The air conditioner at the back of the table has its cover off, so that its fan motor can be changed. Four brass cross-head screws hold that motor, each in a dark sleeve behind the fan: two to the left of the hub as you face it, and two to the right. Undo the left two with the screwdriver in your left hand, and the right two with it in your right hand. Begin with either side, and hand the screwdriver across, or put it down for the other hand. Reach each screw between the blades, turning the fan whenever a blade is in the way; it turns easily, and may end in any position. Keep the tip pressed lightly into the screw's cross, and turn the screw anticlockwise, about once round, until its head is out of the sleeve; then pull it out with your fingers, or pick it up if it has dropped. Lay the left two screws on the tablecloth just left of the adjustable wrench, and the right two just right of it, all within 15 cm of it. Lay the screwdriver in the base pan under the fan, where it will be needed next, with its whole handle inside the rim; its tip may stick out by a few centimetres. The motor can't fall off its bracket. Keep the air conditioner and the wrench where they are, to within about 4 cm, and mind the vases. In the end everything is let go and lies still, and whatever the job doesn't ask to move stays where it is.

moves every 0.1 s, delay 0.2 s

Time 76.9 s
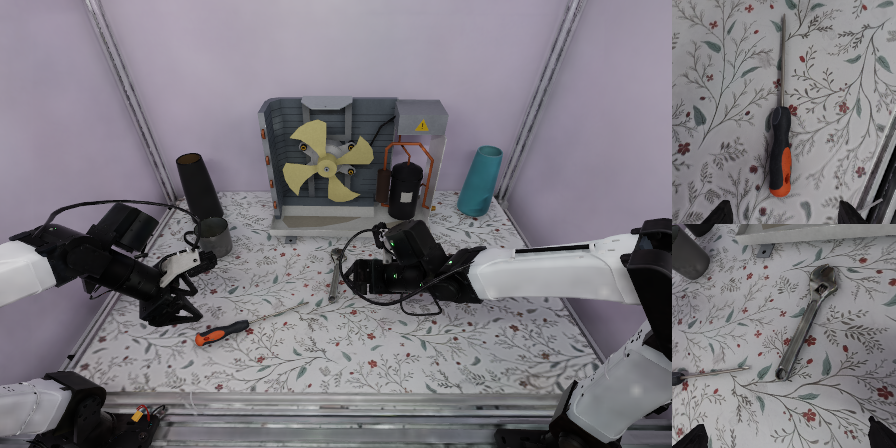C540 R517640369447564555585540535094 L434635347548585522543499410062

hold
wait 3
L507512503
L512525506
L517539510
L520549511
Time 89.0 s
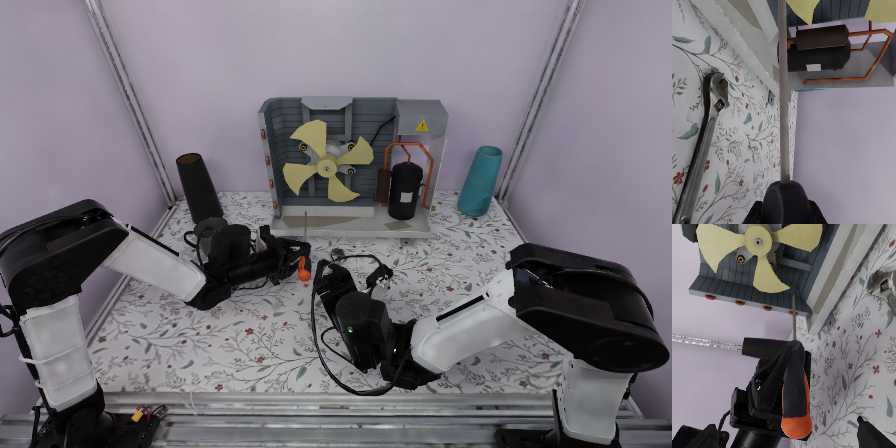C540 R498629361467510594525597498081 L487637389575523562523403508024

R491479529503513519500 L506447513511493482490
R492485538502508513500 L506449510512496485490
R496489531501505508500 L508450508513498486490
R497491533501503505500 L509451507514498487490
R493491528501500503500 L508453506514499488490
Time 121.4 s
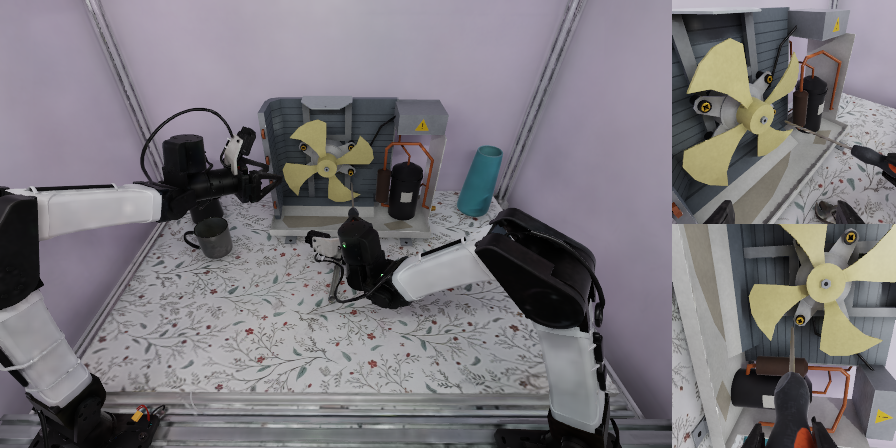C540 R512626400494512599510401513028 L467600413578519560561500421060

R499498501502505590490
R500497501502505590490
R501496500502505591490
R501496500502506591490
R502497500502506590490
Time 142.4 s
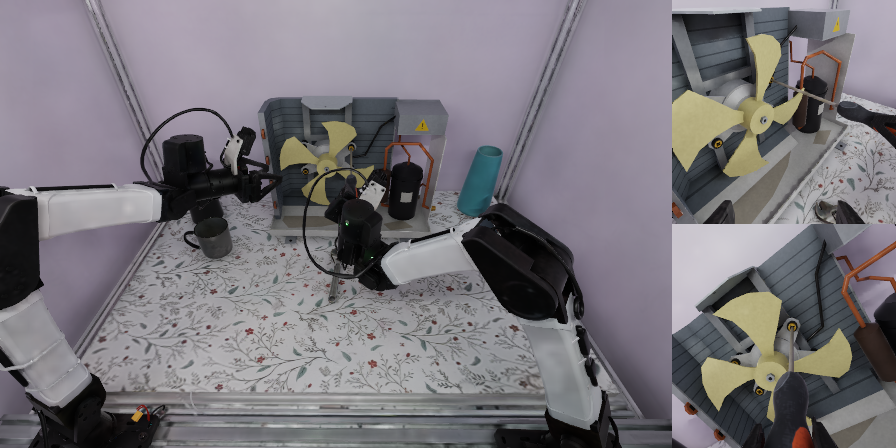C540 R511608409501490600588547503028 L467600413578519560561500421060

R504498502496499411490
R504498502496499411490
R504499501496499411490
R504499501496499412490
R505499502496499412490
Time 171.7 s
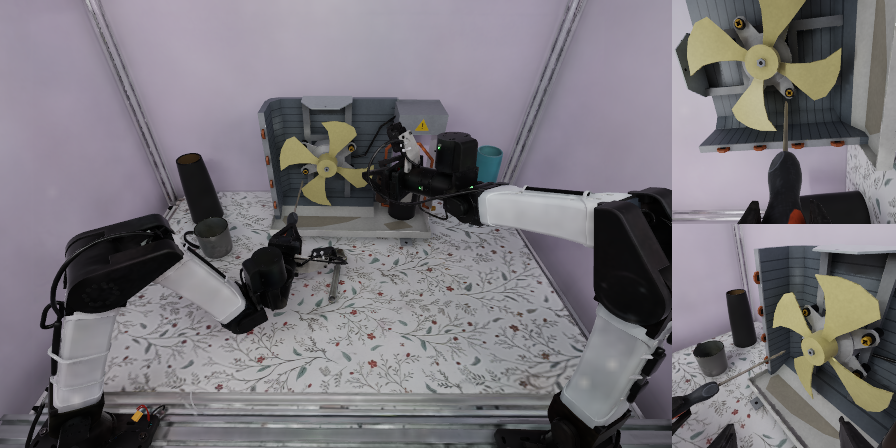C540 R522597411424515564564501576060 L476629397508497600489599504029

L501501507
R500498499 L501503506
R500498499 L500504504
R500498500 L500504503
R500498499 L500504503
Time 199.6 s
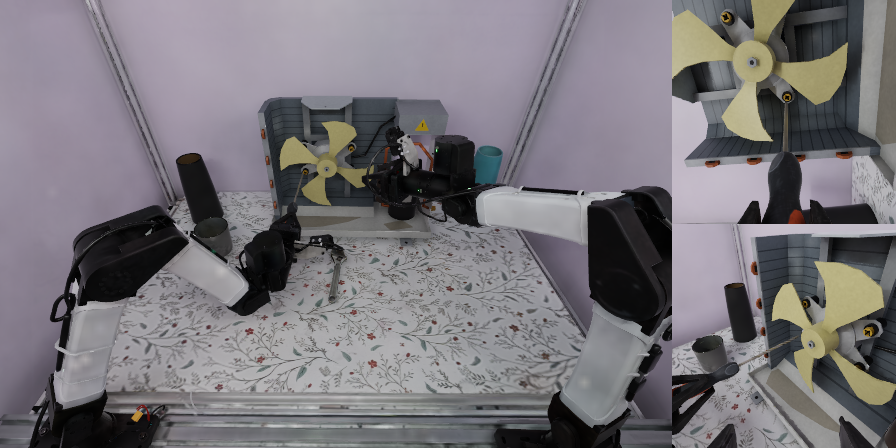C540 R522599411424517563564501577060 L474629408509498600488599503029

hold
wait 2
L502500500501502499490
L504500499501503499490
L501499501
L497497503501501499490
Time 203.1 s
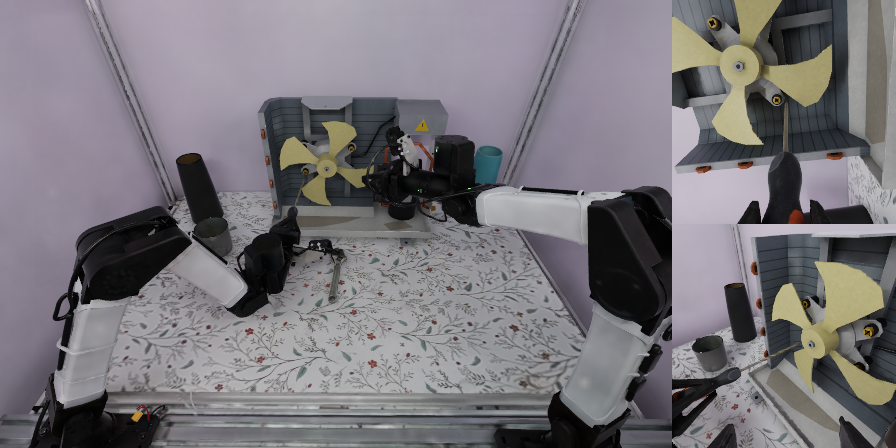C540 R522599411424517563564501577060 L474633408511500599485599501029

L500486483502498497490
L500484486503498496490
L499482488503498496490
L499482489503498496490
L499483489503499496490
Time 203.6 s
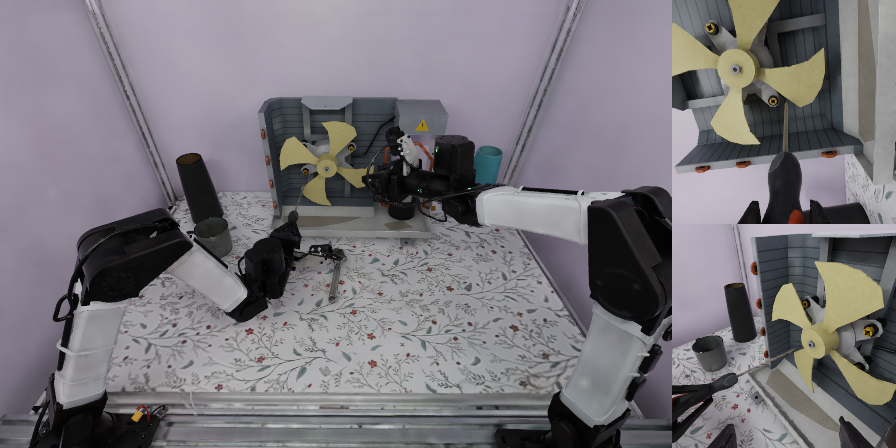C540 R522599411424517563564501577060 L474634405511501599484599501029

L499483489503499496490
L499484490503499496490
L500489493502499497490
L499496497
L499503500
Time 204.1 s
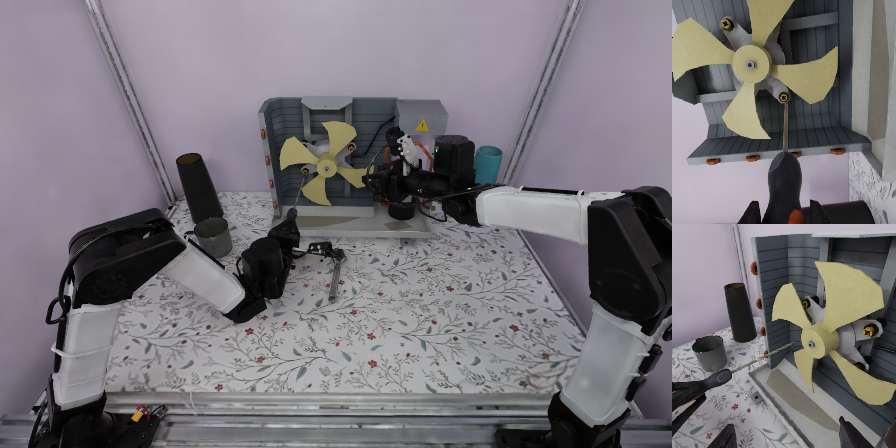C540 R522599411424517563564501577060 L474630403511498599487599503029

L499505501
L500505501
L500504501
L500504501
L500504501
L500504501
L500504501
L500504501
L500504500
L501504504
L501503507
L501503511
L502502513
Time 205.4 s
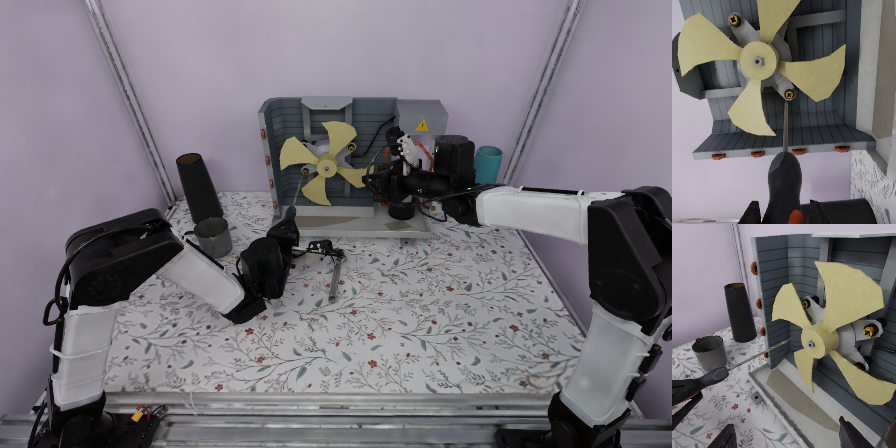C540 R522599411424517563564501577060 L474629403510497599488599504029

L503501512
L504501513
L505502513
L506504513
L504504513
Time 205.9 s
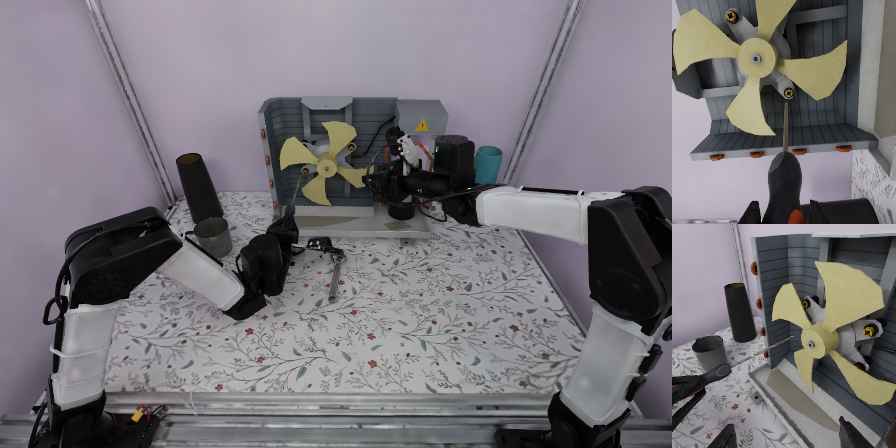C540 R522599411424517563564501577060 L473628404509498600488599504029

L504504511
L504503510
L505503508
L505502508
L504503507
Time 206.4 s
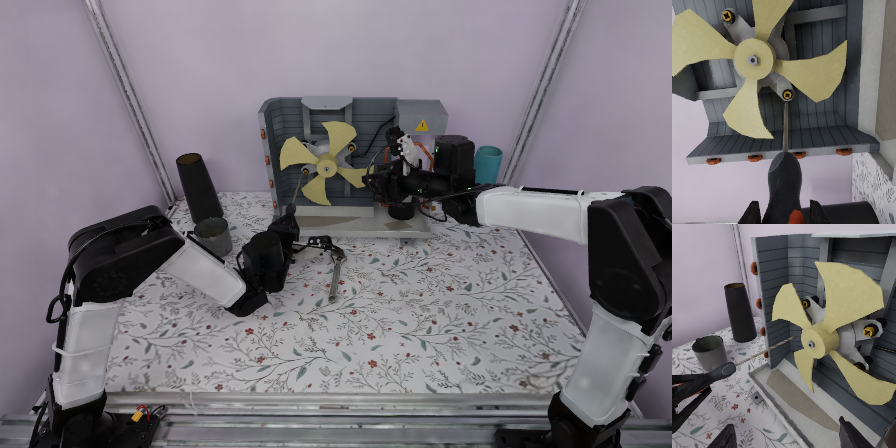C540 R522599411424517563564501577060 L474629406509498600487599503029

L504503507
L504503507
L504503506
L503503505
L502502503
hold
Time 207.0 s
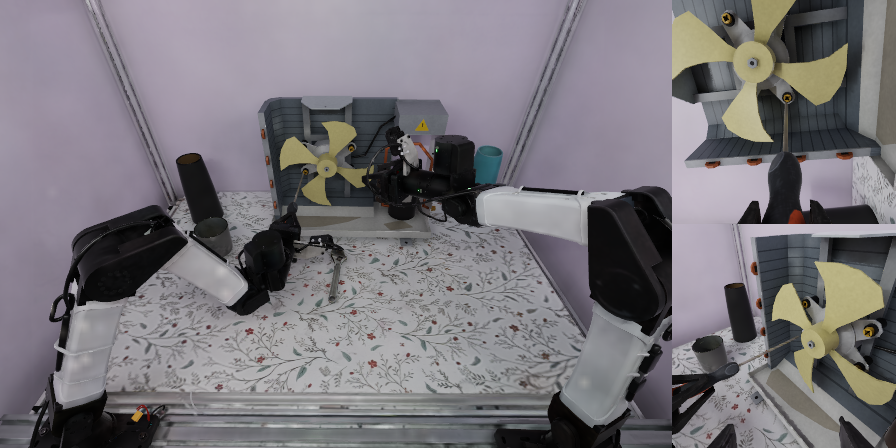C540 R522599411424517563564501577060 L474629408510498600487599503029

hold
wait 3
L501499499500501500490
L503499499500502501490
L500499501
L497499503
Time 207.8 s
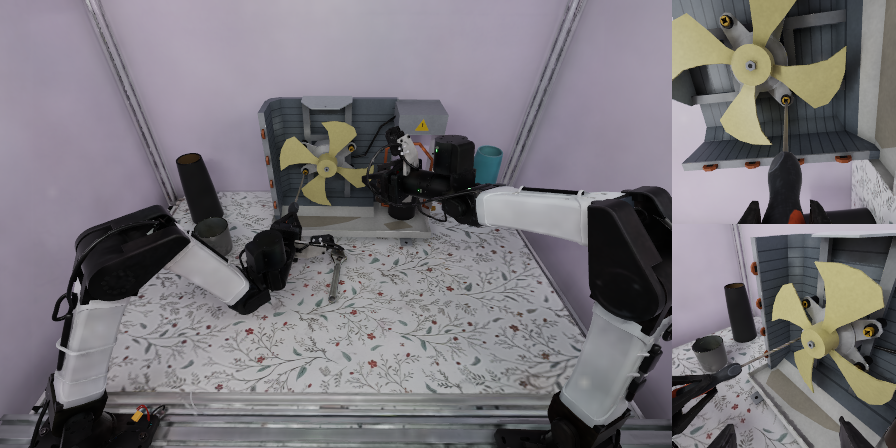C540 R522599411424517563564501577060 L475630408511498599488599503029

L494499505500499500490
L493499504
L496499503500500500490
L497499502
L497499502
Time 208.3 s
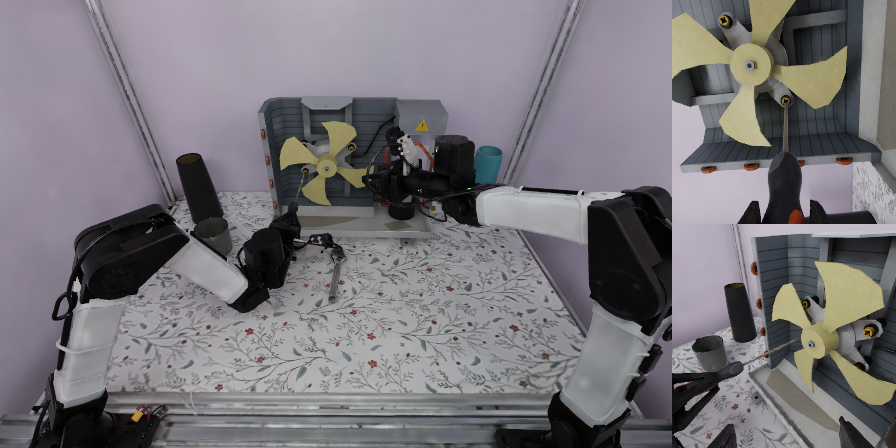C540 R522599411424517563564501577060 L474630410511498599488599503029

L497500501
L497499501
L498499501
L498500501
L498500501
L498500501
L498500501
L498500500
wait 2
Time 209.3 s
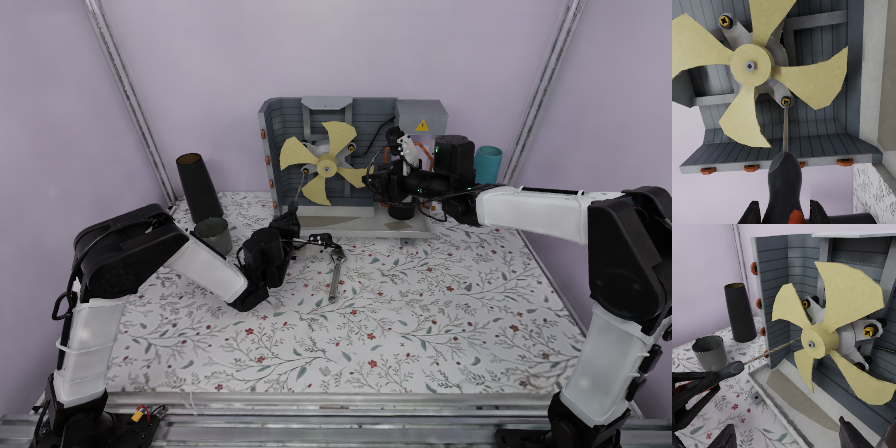C540 R522599411424517563564501577060 L474629410512498599488599504029

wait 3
L499500501500501501490
L499500503500502501490
L499500503498503478490
L499500502496504454490
L498500501493505433490
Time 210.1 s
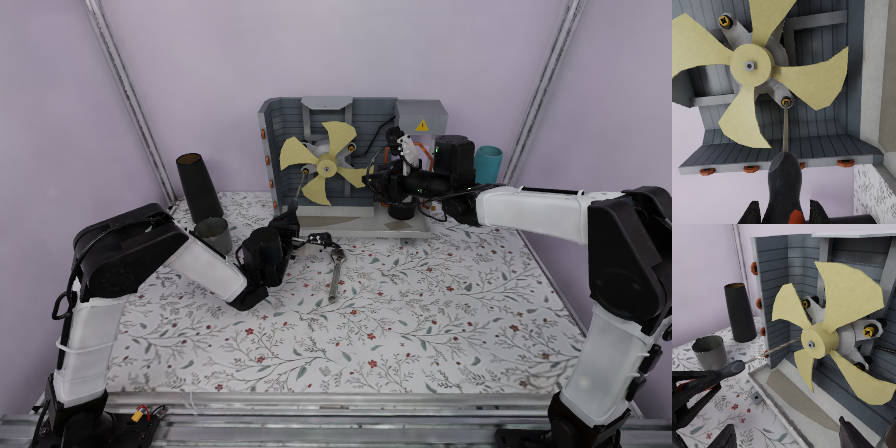C540 R522599411424517563564501577060 L474629411513498599489599504029

L498500501492505422490
L498501501492505416490
L499502501492505413490
L499502501493505411490
L499502501493505410490
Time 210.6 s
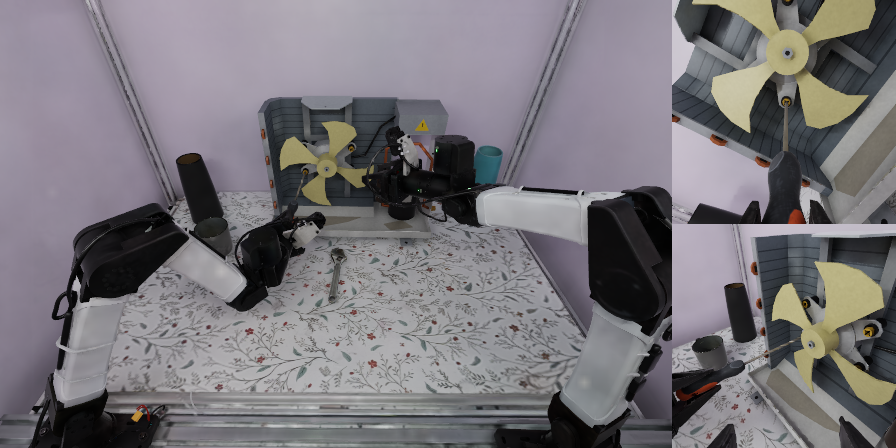C540 R522599411424517563564501577060 L474629410513496599558581496029

L500502501492505410490
L500502501492505409490
L501502501492504409490
L501502501492504409490
L502502501492504410490
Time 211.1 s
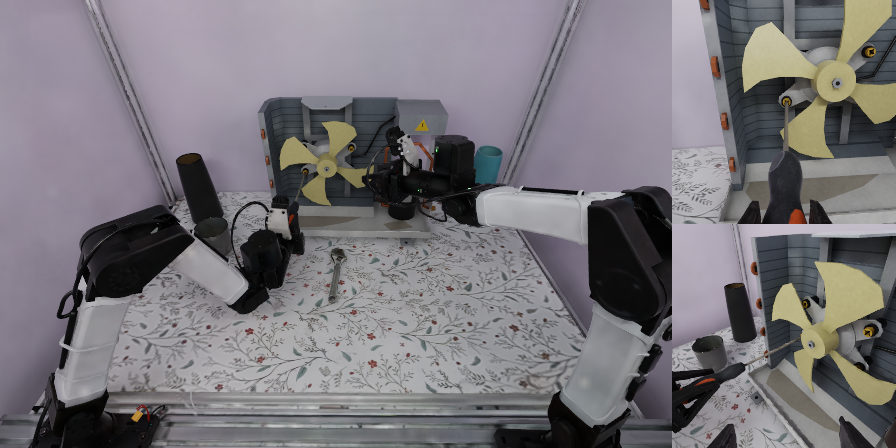C540 R522599411424517563564501577060 L473629410510493599599493489029

L502502501491504410490
L502501501491503410490
L503501501491503411490
L502500501491503411490
L502500501490504412490
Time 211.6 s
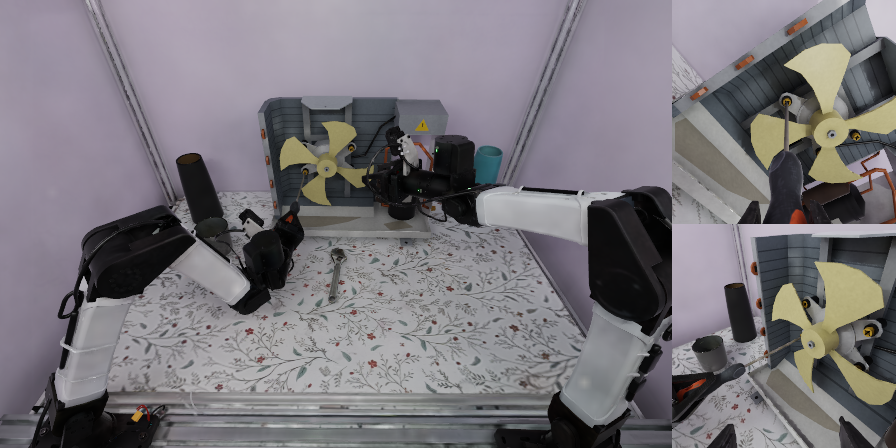C540 R522599411424517563564501577060 L473629410507495600543410492029

L504499495493501436490
L507498490495499459490
L506498490497497480490
L503498488498497491490
L502498486499497496490
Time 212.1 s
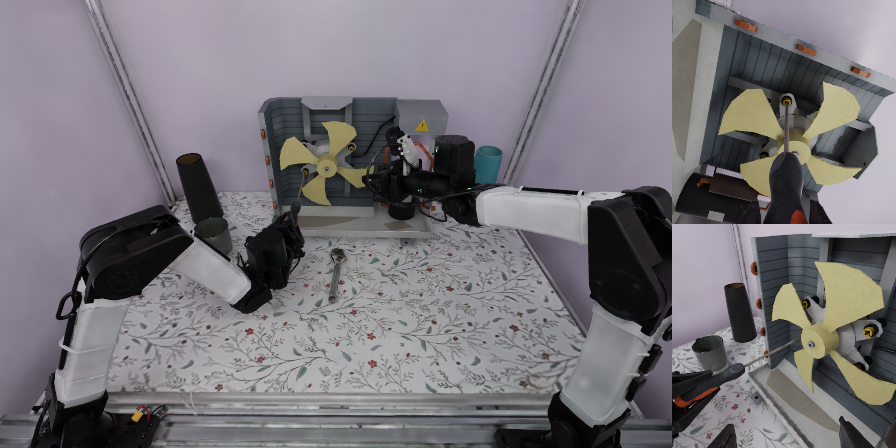C540 R522599411424517563564501577060 L473630410505497600463407499029

L501497485
L500496484
L501495483
L503492486
L505490486
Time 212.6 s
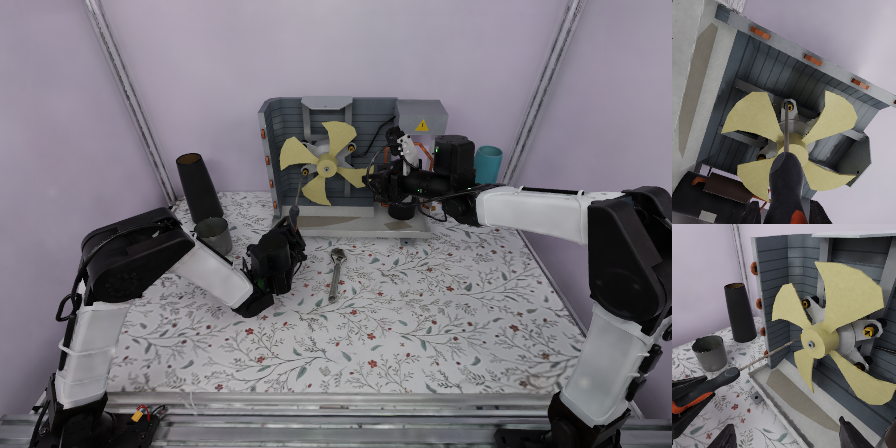C540 R522599411424517563564501577060 L473631407500499600458409500029

L505490485
L505490485
L506490487502503500490
L506489490502503499490
L505489492502502499490
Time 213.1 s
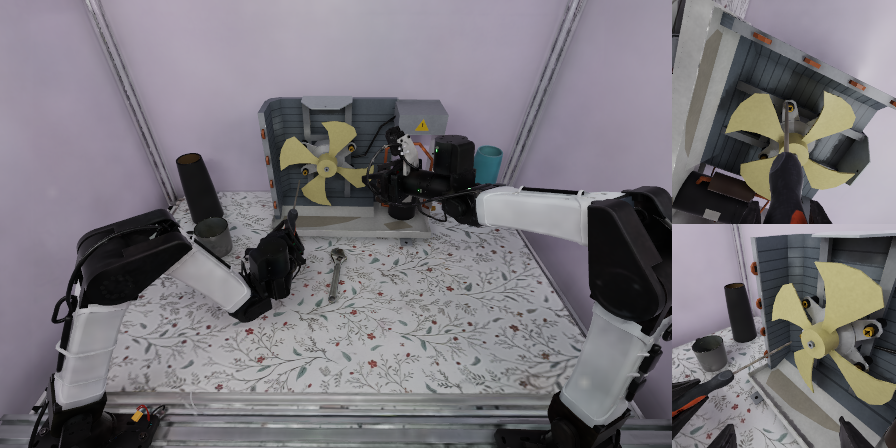C540 R522599411424517563564501577060 L472632404500500600459409500029

L505490492502502499490
L506490492502502499490
L505491493
L504493495
L501496498
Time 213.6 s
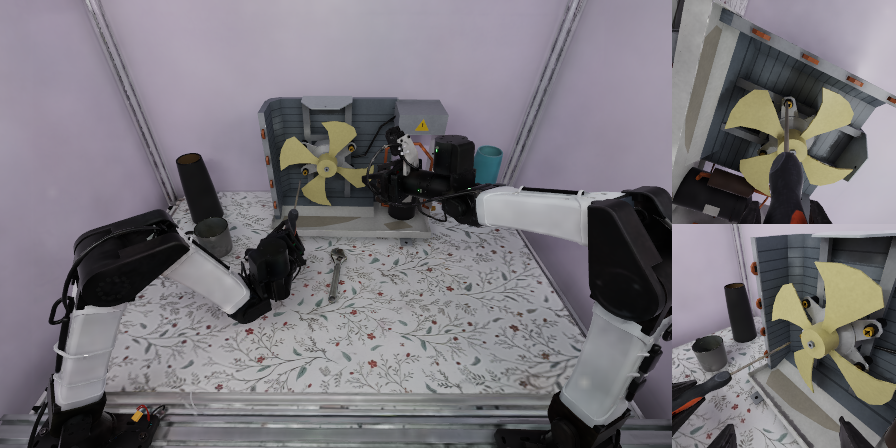C540 R522599411424517563564501577060 L473630403501500600458409500029

hold
hold
hold
L500501500501499525490
L500501500503498548490
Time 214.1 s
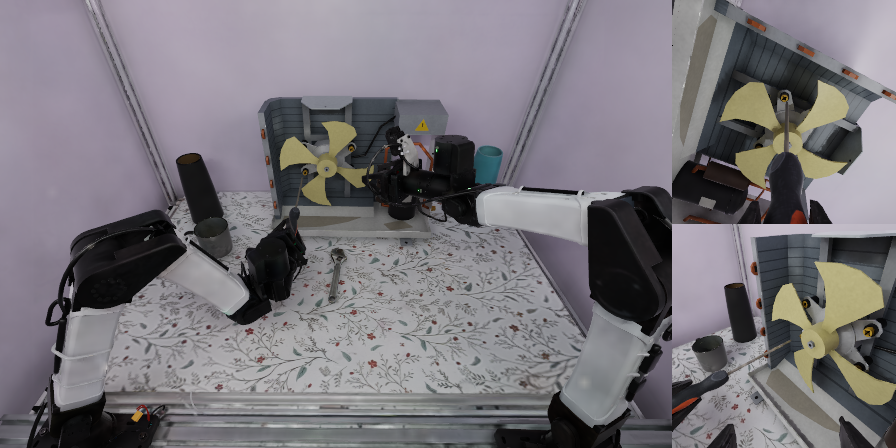C540 R522599411424517563564501577060 L474629402502498600457410499029

L500501501505497568490
L500502501505496579490
L501504501506496584490
L501508501505495588490
L501511501505495590490
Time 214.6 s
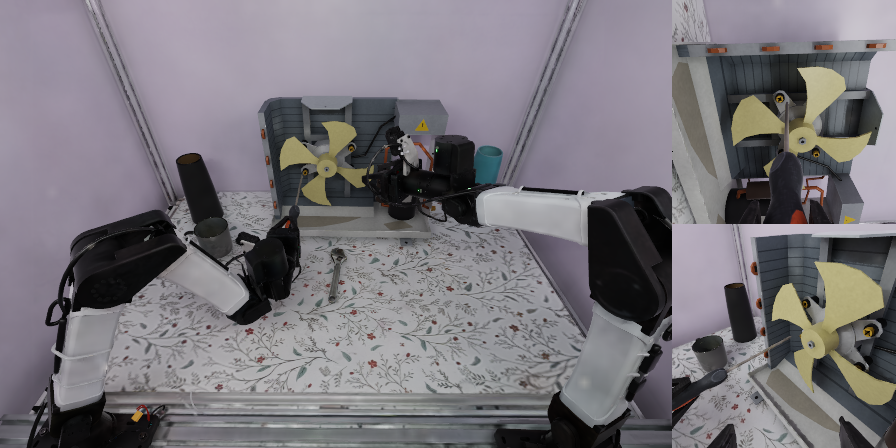C540 R522599411424517563564501577060 L474626401502495600512401495029

L501514502504495592490
L502516502504496593490
L503518503504496593490
L505517503504497593490
L505515503504497592490
